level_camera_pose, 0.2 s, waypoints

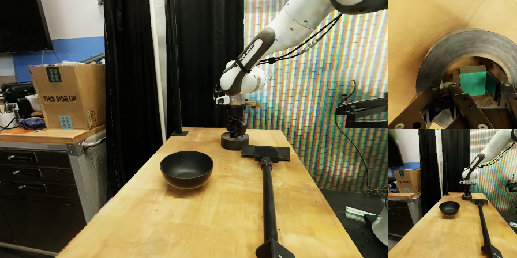R 179 330 856, 1 100 -1, 43 -1 -90, 33. Camera 360, -1 30 95, 100 4 0
R545582464501600499543499410033

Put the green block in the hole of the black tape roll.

R545583464500600500543500410000
